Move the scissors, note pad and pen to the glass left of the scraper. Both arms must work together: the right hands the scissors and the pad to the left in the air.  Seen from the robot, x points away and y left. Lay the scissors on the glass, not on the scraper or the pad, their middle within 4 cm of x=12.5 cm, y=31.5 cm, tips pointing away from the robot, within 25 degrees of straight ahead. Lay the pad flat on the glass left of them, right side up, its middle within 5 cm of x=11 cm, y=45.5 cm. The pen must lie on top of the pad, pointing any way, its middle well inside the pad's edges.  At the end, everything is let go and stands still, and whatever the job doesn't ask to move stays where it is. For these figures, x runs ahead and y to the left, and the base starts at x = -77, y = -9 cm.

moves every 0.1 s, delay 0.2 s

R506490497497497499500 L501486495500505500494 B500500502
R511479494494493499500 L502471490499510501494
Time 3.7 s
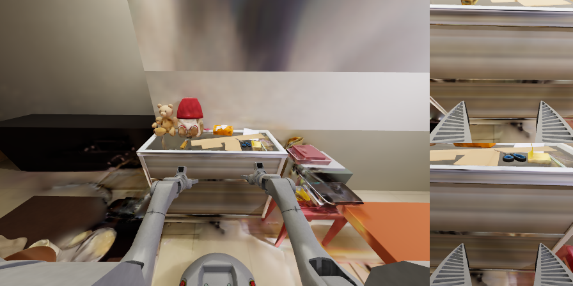C531 R564661410498563577600499503119e558604264 L457669404502567574600497499119e441605260 E500530

R519465494492490498500 L501456484499515502481
R526458492490489497500 L501447481499518502484
R530452492490488497500 L499441479499519502479
R530450492489486497500 L498438479499520502486
R539451490488487494494e619422539 L496438481500519503479
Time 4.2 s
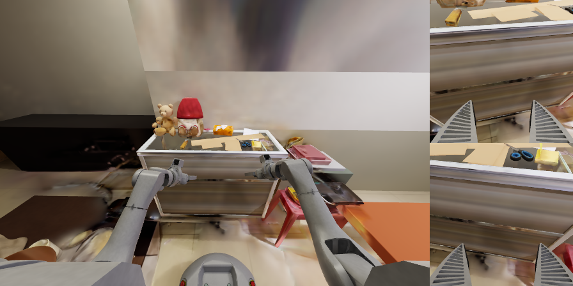C531 R569649405487574567598500519119e574600273 L459650397519569570597497476092e426600261 E500530

R546446486485486493494e610405540 L495440482500518504486
R555443485486488493500e593402536 L493451485499515504487e440437511
R564441490488492493500e571407528 L488454487500513504494e453441509
R553453504496499495500e537443514 L484472498501506504500
R523472511 L495491501
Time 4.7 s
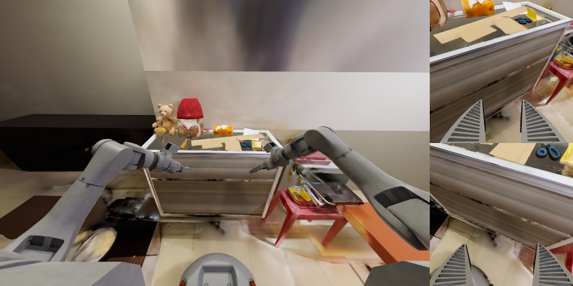C531 R575635398476586546590502543113e609578287 L462623387540570559584497446062e400580266 E500530

R502495502
L502500499
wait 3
B505501500
B510501500
B515502500
B519502500
B521503500
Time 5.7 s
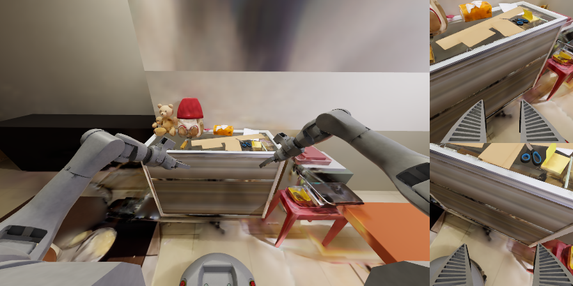C531 R584626400479587545591500542113e617564291 L460618387540571558583499444060e395572267 E500530

B521503500
B522503500
B522503500
B522503499
B522504500
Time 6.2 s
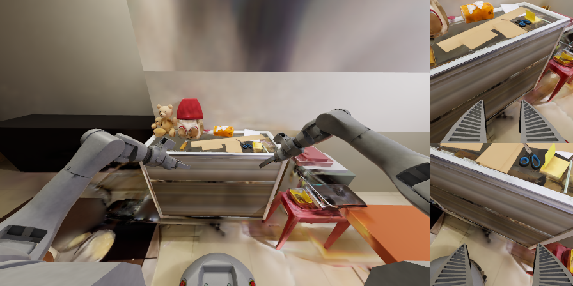C530 R584624401479587545591500541113e616563292 L459617389541571558582499443060e393571270 E500530

B522504500
B522504500
B522503499
B522503499
B522503500
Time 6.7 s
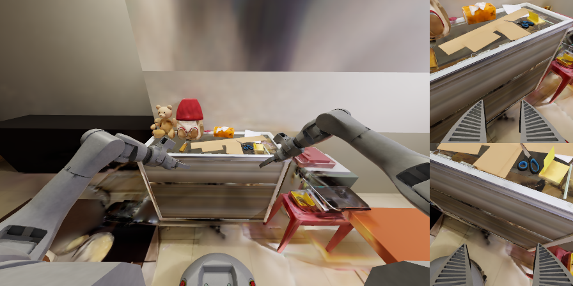C531 R582627402479587545591500542113e614566292 L458620390541571558582499443060e391574270 E500530

B521504500
B521504500
B521504500
B522503500
B522503500
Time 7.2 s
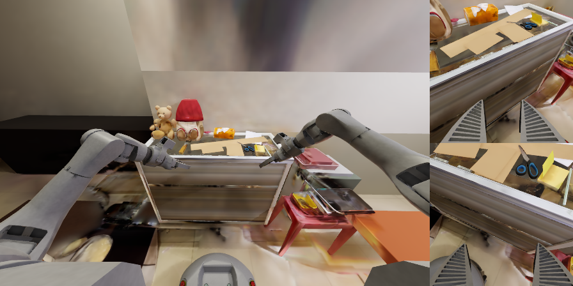C531 R580629401479587545591500541113e611568291 L455621389541571558582499442060e388575270 E500530

B522503500
B522503500
B522504500
B522504500
B522504499
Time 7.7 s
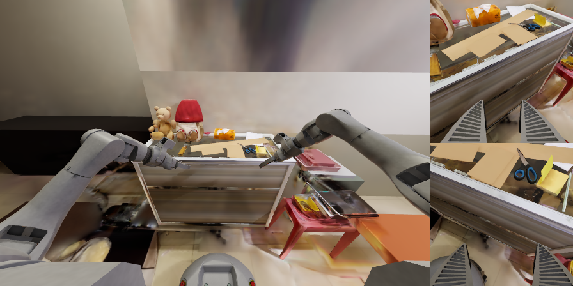C530 R586628403480587545591500541113e617566293 L461620391541571557582499442060e394574272 E500530

B522504500
B522503500
B522503500
B522503500
B522503499
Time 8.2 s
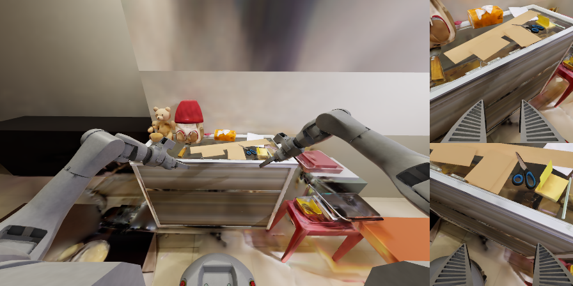C530 R586627401480587546591500540113e617565291 L462619390542571557581499442060e393573272 E500530

B522504499
B522504500
B522504500
B522504500
B522503500
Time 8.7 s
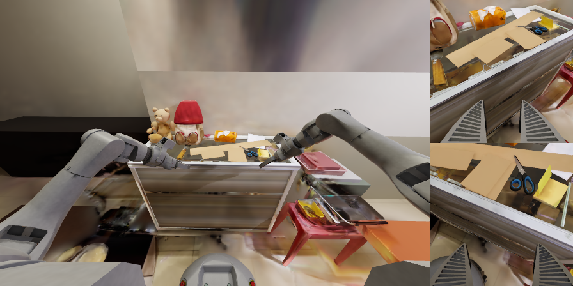C530 R582626402480587545591500541113e613564292 L457618391542571557581499442060e390572272 E500530

B522503499
B522503499
B522503500
B522504500
B522504499
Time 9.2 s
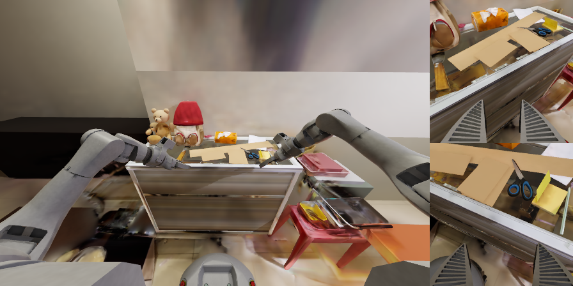C530 R581626400480587545591500541113e612565290 L456619388541571557582499442060e389573269 E500530

B521504499
B521504500
B521503500
B522503500
B522503500
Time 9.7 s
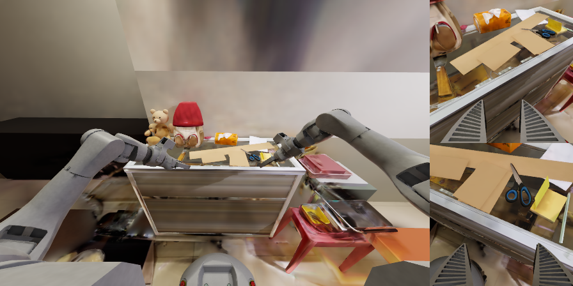C530 R584624401479587545591500541113e615563292 L459616389541571558582499442060e392570271 E500530

B522503500
B522504499
B522504499
B522504500
B522504500
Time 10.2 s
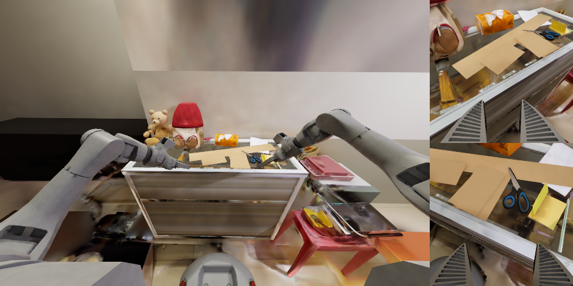C530 R581622403479587545591500542113e614561294 L457614390541571558582499443060e391568270 E500530

B522503500
B522503499
B522503499
B522504500
B522504500
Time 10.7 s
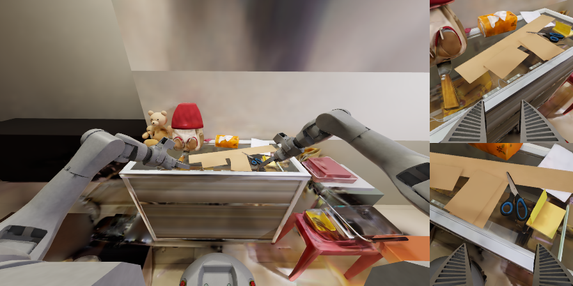C530 R579624402479587545591500542113e611562293 L455616390541571558582499443060e388570271 E500530

B522504499
B522503499
B522503500
B522503500
B522504500
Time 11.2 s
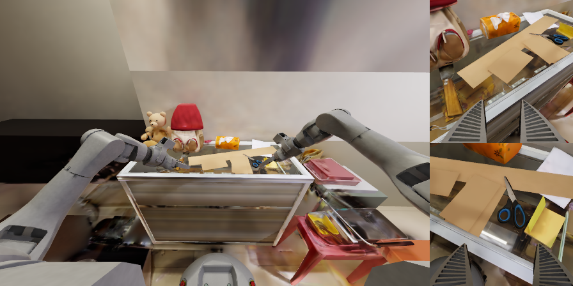C530 R583622403479587545591500542113e615561293 L458615390541571558582499443060e392569271 E500530

B522504499
B522504499
B522504500
B522503500
B522503500
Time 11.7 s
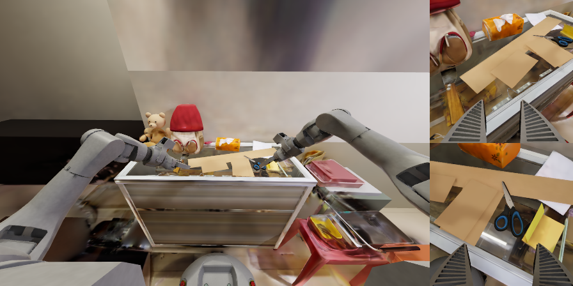C530 R581626404479587545590500543113e615565295 L457618389540571558583499444060e392572269 E500530

B521503500
B521503499
B521504499
B522504500
B522504500
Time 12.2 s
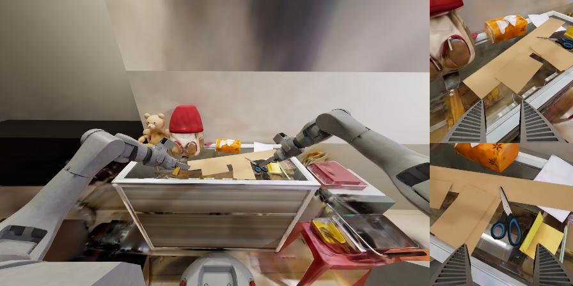C530 R584624402479587545591500541113e616562293 L459616390541571558582499443060e393570271 E500530

B522504500
B522503500
B522503499
B522503499
B522503500
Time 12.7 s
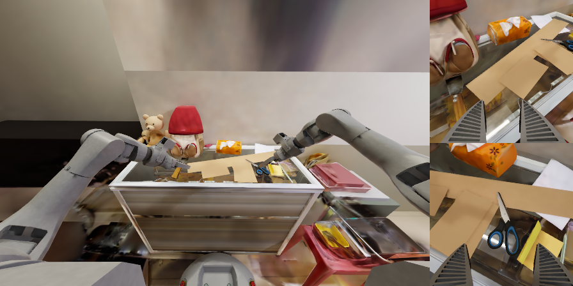C530 R582627402479587545591500542113e614565293 L457619389541571558582499443060e392573269 E500530

B517503500
B512503500
B507502500
hold
hold
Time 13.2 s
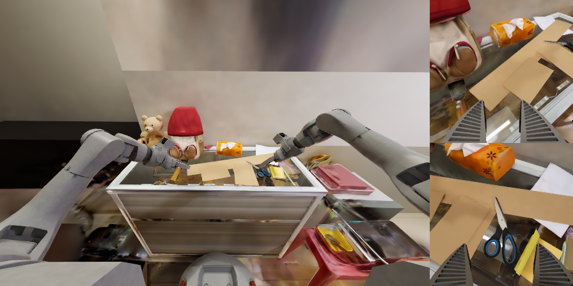C529 R585624402479587545591500542113e617562293 L460616390541571558582499443060e394570270 E500530

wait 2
R497502500497500499488
R494504500493500497488
R493501504491501495474
R494494510490501494480
R493495513492501495475
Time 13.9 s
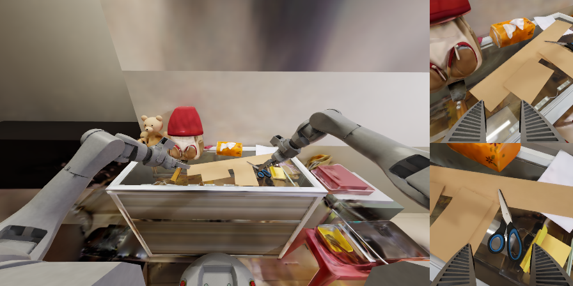C529 R582630399483592535591501542088e614557299 L460616389541571558582499443060e394570270 E500530

R492494517495501496485
R491513507495500497494
R493520505497500498500
R497523503e494498504
R498523501e500498500
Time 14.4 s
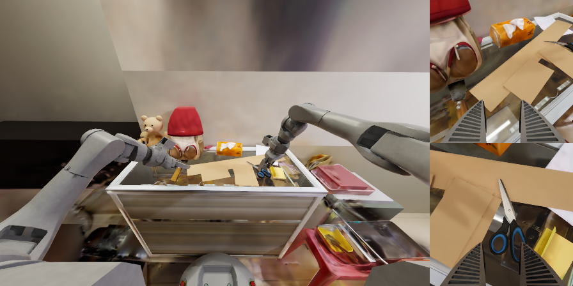C529 R580635402490597523591500541062e606547311 L460616389541571558582499443060e394570270 E500530

R500506506
R499500503
hold
hold
R499502500
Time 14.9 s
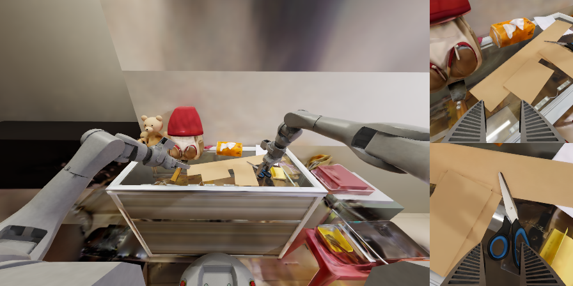C529 R579641402490597523591500541062e606547311 L460616389541571558582499443060e394570270 E500530

R500504500500499500500
R500506500
R502505500500499500500
R501505500e503492501
R502506500e503490501
R501498507
R501500505
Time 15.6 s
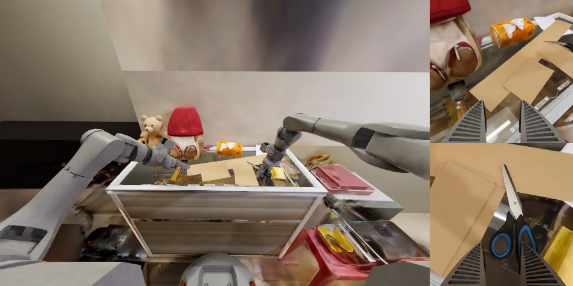C529 R579645401489597522591501542062e606547311 L460616389541571558582499443060e394570270 E500530

R501504501
R500505500
R500505499
R501507498e500495501
R501508498e501494501
